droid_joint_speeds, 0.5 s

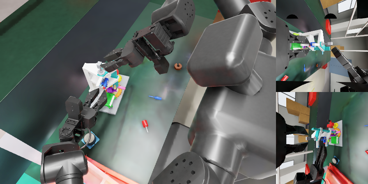R joints -102 -51 96 -141 45 -4 83, 434 -43 320, 76 15 -63, -20 98 -2, 35. L joints -47 61 -65 -107 52 6 -33, 440 26 191, 21 -91 -35, -98 -21 -3, 23. Camera 101 321 886, 25 -46 -85, -88 -47 0

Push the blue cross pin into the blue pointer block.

[0.03, -0.11, 0.02, -0.12, -0.04, 0.00, 0.01, 0.67, 0.03, 0.21, 0.01, -0.27, 0.08, 0.13, 0.18, 0.40]
